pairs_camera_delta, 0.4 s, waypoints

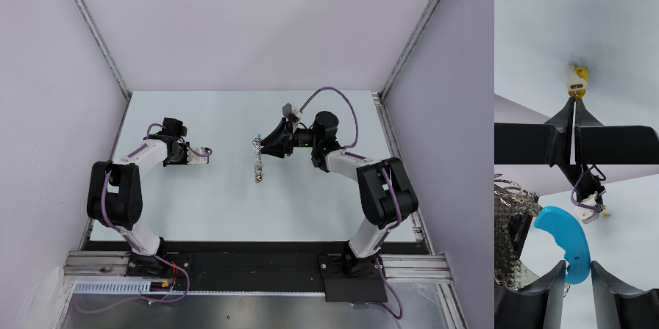R 50 -58 896, -100 0 2, 2 -75 66, 27. L -278 -25 1056, 0 13 99, 1 99 -13, 2. Camera 952, -1 -52 -85

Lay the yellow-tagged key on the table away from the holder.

R: rotation rx=-0.1 ry=-0.1 rz=+0.0 grip=-27 | L: position x=-1 y=+38 z=+3 rotation rx=-4.1 ry=+0.6 rz=+0.3 grip=-2
